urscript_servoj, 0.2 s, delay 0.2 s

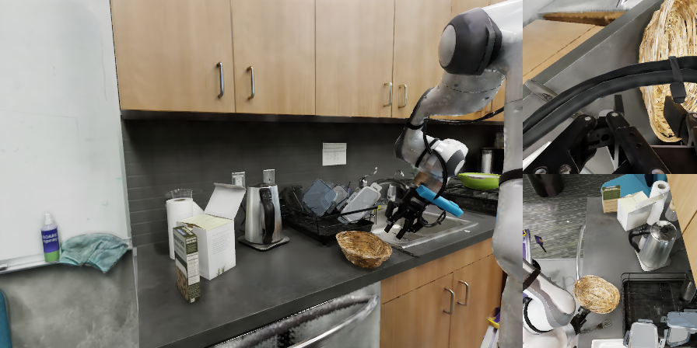R joints -8 4 -49 -133 42 123 -40, 350 -344 208, 39 35 -85, 60 60 52, 44. Camera 24 541 523, 74 -66 -12, -67 -75 -3
servoj([-0.1446, 0.0724, -0.8592, -2.3293, 0.7396, 2.1518, -0.7043])
rq_move(127)

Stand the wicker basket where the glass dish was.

servoj([-0.1319, 0.0237, -0.8564, -2.3850, 0.7320, 2.1704, -0.6789])
